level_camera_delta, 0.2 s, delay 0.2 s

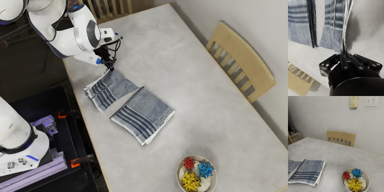R -165 867 694, 26 96 -6, -81 25 52, 10. Camera 931, 0 85 52, 100 0 0

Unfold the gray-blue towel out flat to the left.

R500500500500500500520
